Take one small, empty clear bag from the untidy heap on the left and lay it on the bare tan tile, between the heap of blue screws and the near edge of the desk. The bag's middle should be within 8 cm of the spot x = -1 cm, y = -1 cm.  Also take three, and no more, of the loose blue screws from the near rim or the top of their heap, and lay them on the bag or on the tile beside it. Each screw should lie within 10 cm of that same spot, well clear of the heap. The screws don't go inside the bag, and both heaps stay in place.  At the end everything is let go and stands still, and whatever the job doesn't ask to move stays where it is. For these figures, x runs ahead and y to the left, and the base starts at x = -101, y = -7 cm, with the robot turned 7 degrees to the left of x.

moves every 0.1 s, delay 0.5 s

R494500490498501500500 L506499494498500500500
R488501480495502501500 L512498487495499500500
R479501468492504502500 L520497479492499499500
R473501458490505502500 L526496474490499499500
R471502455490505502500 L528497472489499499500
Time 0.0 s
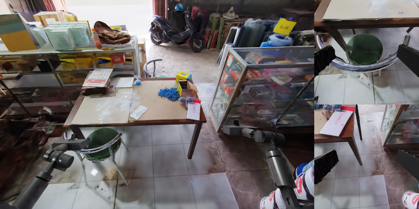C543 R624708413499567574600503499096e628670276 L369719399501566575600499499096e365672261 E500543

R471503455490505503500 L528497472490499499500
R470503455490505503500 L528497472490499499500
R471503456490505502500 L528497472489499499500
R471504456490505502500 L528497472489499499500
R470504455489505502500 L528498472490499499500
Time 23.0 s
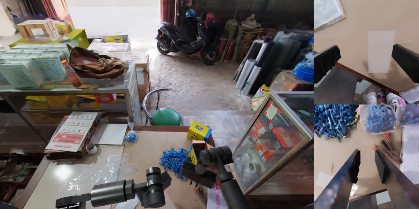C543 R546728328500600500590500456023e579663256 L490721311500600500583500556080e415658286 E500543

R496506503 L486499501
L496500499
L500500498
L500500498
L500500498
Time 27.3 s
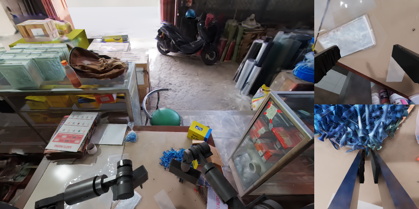C543 R535742336500600500588500452006e582663271 L467717315500600500583500555080e396665287 E500543

R495490493
R491487485
R488485479
R492492486e502502495
R497499496e505502502
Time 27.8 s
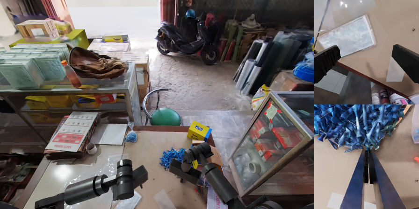C543 R535740335500600500588500452002e582664269 L467717315500600500583500555080e396665287 E500543

hold
hold
R500497487500503500499
R500495475500507500499
R498498461500511500499
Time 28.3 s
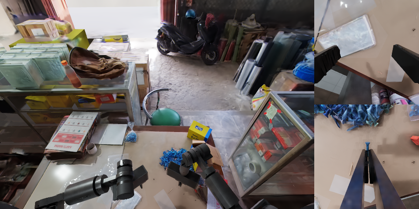C543 R532735329500600500588500452002e581664265 L467717315500600500583500555080e396665287 E500543

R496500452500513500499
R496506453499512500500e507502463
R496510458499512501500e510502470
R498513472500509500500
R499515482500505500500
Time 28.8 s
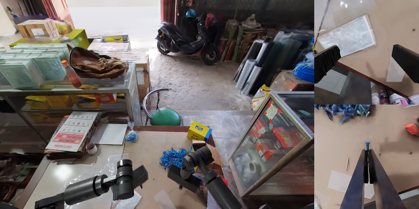C543 R532734320500600501582500443000e582664257 L467717315500600500583500555080e396665287 E500543

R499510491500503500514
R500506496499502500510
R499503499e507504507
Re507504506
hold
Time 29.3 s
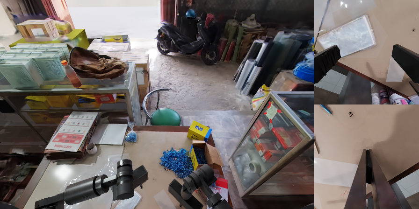C543 R530739303500600501571500429000e583665243 L467717315500600500583500555080e396665287 E500543

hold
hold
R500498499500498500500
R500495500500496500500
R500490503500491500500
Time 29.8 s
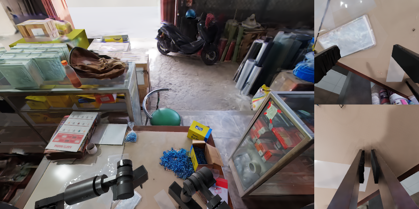C543 R530741302500600500569500427011e585665243 L467717315500600500583500555080e396665287 E500543

R500486505501488500500
R500487511501486500500e508505519
R501488515500484500500e509506525
R502492520500483500500
R501496520500484500500
R501499520501484500500
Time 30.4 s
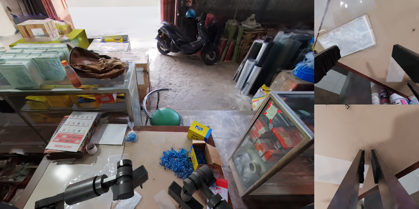C543 R530738302500600500576500435011e586666245 L467717315500600500583500555080e396665287 E500543

R501501521501484500500
R502504520500484500504
R502506520500484500500
R502507519500484499500
R502508519500484499500
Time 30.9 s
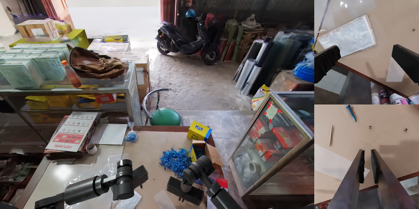C543 R530733310500600500592500460011e589668256 L467717315500600500583500555080e396665287 E500543

R501507514501488500500
R501506508501493500500
R501503503500497500500
hold
hold
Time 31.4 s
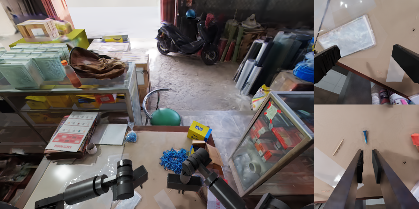C543 R531736321500600500600500491014e591668267 L467717315500600500583500555080e396665287 E500543

hold
R500505500
R499509501
R500508500500499500500
R500506500
